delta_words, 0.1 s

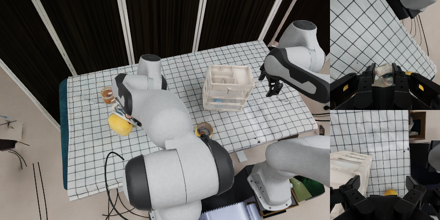R 449 803 596, -1 100 -2, 14 -2 -99, 85. L -101 892 473, -16 95 -26, -49 -31 -82, 29. Camera 1106, 0 86 51, 100 0 0

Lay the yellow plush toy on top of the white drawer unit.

L right 28 up 23 away 35 tipnear 2 ccw 12 close 29
